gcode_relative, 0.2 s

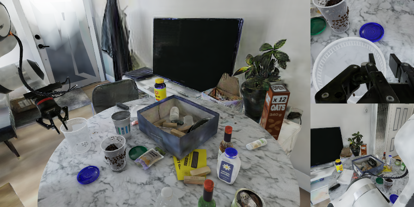R 374 319 142, -7 -78 -62, -98 17 -11, 30. Camera 157 -415 579, 67 58 -47, 63 -78 -7

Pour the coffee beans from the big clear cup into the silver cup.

G91 G1 X-0.2 Y0.5 Z0.6 A-0.1 B-0.3 C0.0 S0.3
